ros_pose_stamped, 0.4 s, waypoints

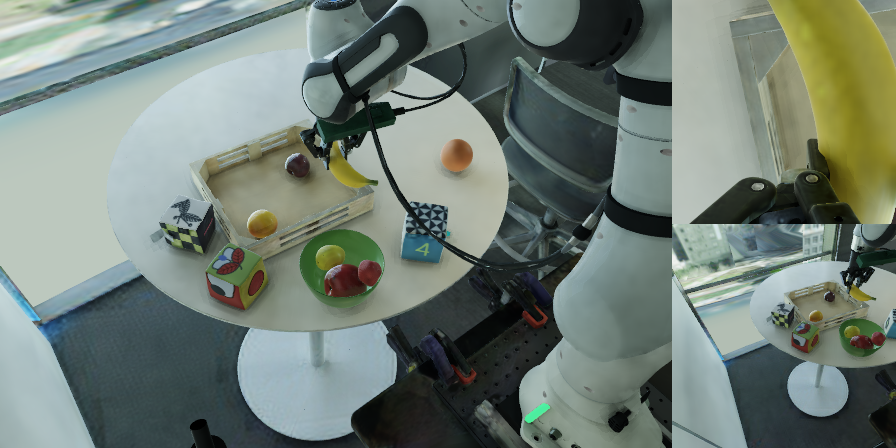R 600 28 112, 0 -1 -100, 24 97 -1, 33. Camera -72 493 879, 53 -37 -76, -57 -82 0
pose: {position: {x: 0.6001, y: 0.0281, z: 0.1119}, orientation: {x: 0.121, y: 0.993, z: -0.004, w: 0.002}}
gripper: {position: 0.0331}

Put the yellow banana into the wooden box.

pose: {position: {x: 0.6572, y: 0.1247, z: 0.0875}, orientation: {x: 0.060, y: 0.998, z: 0.000, w: -0.002}}
gripper: {position: 0.0000}
